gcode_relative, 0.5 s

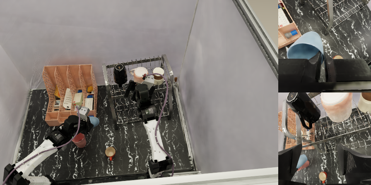R 379 -220 428, 91 11 -39, -6 -91 -41, 88. L 287 42 255, 69 -51 -51, -50 -85 17, 5. Camera -320 -183 1419, 57 -5 -82, -8 -100 0

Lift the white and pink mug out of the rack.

T1 G91 G1 X40.8 Y-16.2 Z18.5 A-11.1 B-3.8 C0.2 S88.6
T2 G91 G1 X-1.4 Y34.2 Z22.2 A14.4 B13.9 C3.1 S0.0
